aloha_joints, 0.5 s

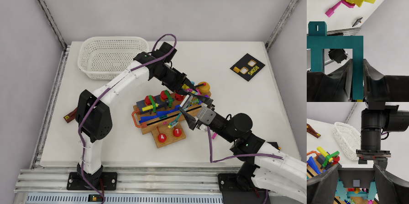R joints 49 44 24 30 -7 -33, 215 -55 280, 55 82 15, 64 -53 55, 62. L joints -39 113 107 -52 34 -86, 293 -90 223, -1 -72 -69, 61 -55 56, 18. Camera -182 46 958, 50 1 -86, 1 -100 -1
[-0.684, 1.975, 1.870, -0.901, 0.595, -1.509, 0.20, 0.847, 0.763, 0.413, 0.515, -0.125, -0.581, 0.68]

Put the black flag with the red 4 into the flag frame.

[-0.680, 1.980, 1.877, -0.908, 0.602, -1.501, 0.05, 0.847, 0.763, 0.412, 0.514, -0.121, -0.578, 1.00]
